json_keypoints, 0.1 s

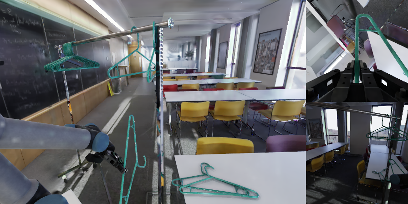R 268 -6 272, 12 -93 -34, 66 33 -67, 9. Camera 37 -504 723, 61 74 -28, 77 -64 -3
{"arm": {"points": [254.0, 105.7, 312.8, 259.0, -11.0, 281.8, 278.0, -1.5, 262.6]}}

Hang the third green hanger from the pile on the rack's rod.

{"arm": {"points": [277.8, 124.3, 334.2, 292.5, 11.0, 296.3, 307.3, 18.5, 285.1]}}
